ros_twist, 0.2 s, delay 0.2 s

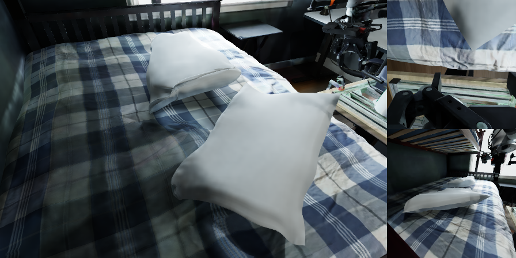R 294 -109 350, -10 24 -96, -5 -97 -24, 83. Camera 1167 383 749, -30 -68 -67, -92 39 1

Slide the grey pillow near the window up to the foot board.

twist: {linear: {x: 0.001, y: 0.003, z: 0.003}, angular: {x: 0.01, y: 0.01, z: 0.00}}
gripper: {position: 0.083}
